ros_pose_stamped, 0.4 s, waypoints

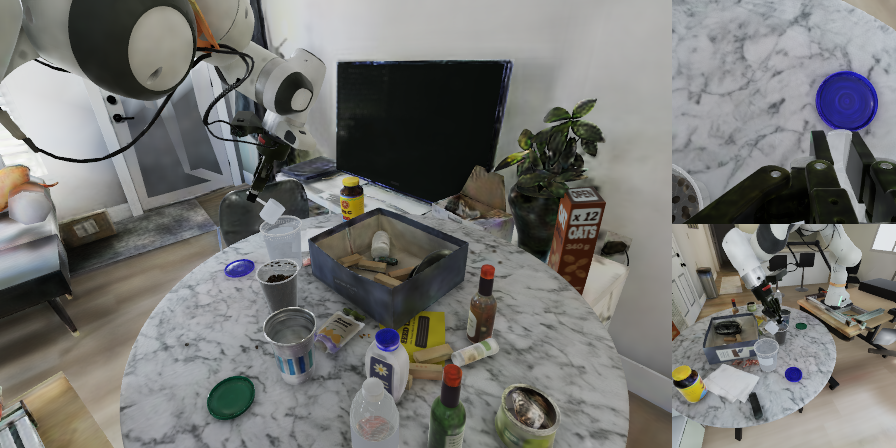R 608 269 256, -35 38 -86, 69 72 3, 15. Camera 136 -418 574, 66 59 -46, 64 -77 -7
pose: {position: {x: 0.6078, y: 0.2692, z: 0.2558}, orientation: {x: -0.358, y: -0.895, z: -0.112, w: 0.243}}
gripper: {position: 0.0148}

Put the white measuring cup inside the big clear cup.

pose: {position: {x: 0.6482, y: 0.2871, z: 0.2570}, orientation: {x: -0.384, y: -0.873, z: -0.126, w: 0.274}}
gripper: {position: 0.0143}
